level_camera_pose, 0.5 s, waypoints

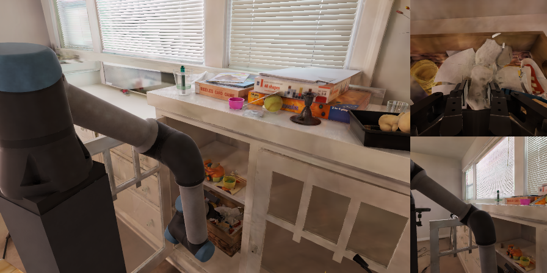R 68 831 924, 53 68 51, 69 0 -72, 29. Camera 271, 0 41 91, 100 0 0
R517708481553568551569500428029

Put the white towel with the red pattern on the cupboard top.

R517708481553568551569500428000
